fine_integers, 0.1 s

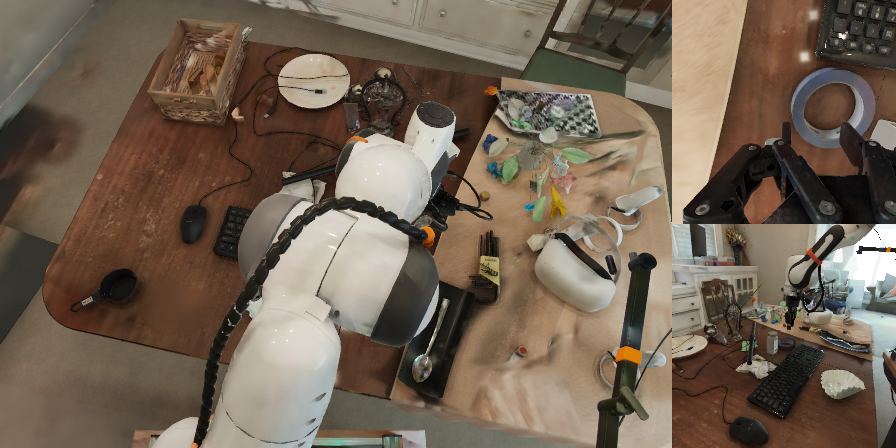R 590 -289 99, 1 1 -100, 10 100 1, 50. Camera 52 -120 1071, 45 0 -89, 1 -100 0
59049,-28885,9943,1551,31311,101,5007

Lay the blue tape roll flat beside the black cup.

59688,-29359,9332,1505,31375,-6,5036
